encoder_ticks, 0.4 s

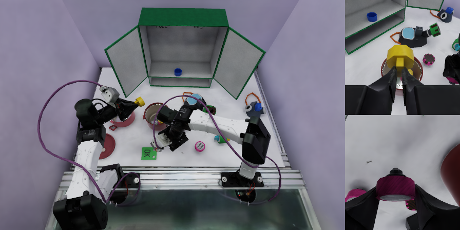R joints 61 106 87 -61 -11 -68, 179 23 98, -10 25 -96, 77 63 8, 52. L joints 11 50 36 7 62 2, 280 205 262, 62 -78 -6, -77 -63 8, 9. Camera -107 37 850, 49 0 -87, -1 -100 0
2738,3251,3033,1358,1918,1275,52,2168,2619,2463,2131,2749,2073,9

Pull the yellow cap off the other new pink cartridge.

2844,3398,3141,1255,2174,1277,11,2168,2623,2481,2126,2748,2062,0
